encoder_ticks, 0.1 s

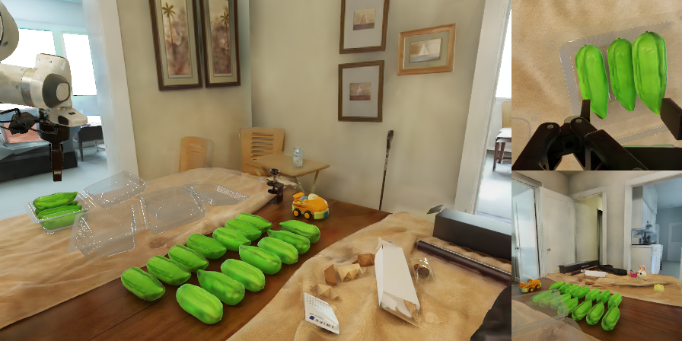R joints 49 40 12 -80 2 124 67, 368 657 173, -10 18 -98, 18 97 16, 70. Camera 201 -448 435, 64 72 -27, 75 -66 -2
2601,2500,2189,1140,2071,3462,2812,70

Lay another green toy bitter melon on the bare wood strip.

2638,2618,2181,1327,2039,3375,2796,71
